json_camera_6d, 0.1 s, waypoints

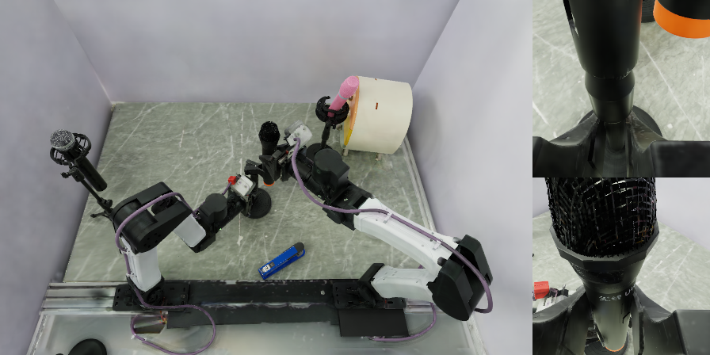R 5 -62 820, -72 -57 40, 70 -62 37, 36. L -31 43 1009, 65 -57 51, 75 57 -32, 16. Camera 961, 2 -52 -86
{"right": {"position": [0.005, -0.062, 0.820], "rotation": [-0.035, -0.542, -0.840, 0.695, -0.617, 0.369], "gripper": 0.036}, "left": {"position": [-0.031, 0.043, 1.009], "rotation": [0.105, -0.592, -0.799, 0.754, 0.572, -0.324], "gripper": 0.016}}

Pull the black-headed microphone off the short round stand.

{"right": {"position": [0.005, -0.079, 0.793], "rotation": [-0.025, -0.534, -0.845, 0.694, -0.618, 0.370], "gripper": 0.000}, "left": {"position": [-0.032, 0.048, 1.016], "rotation": [0.123, -0.605, -0.787, 0.754, 0.573, -0.323], "gripper": 0.000}}
